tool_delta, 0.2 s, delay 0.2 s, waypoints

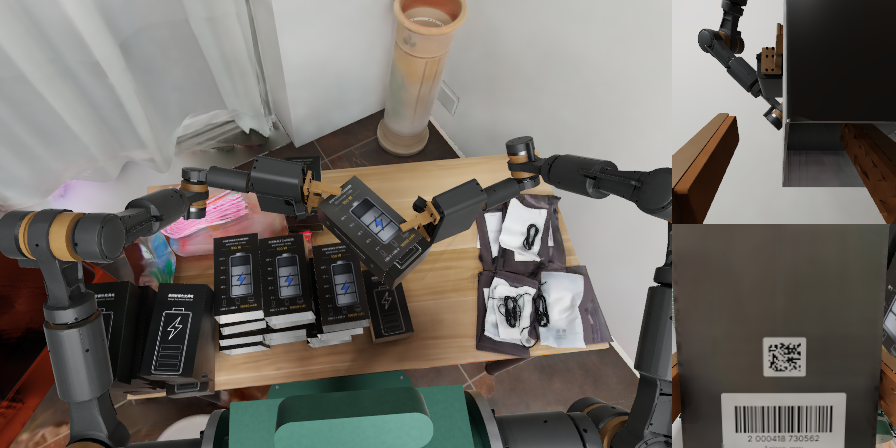R 126 778 358, -91 0 -42, 0 100 0, 62. L -9 749 422, 98 1 -19, -1 100 -1, 42. Camera 1162, -1 90 44, 100 1 0

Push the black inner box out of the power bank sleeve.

R500499501500500500496 L503500505500499501501
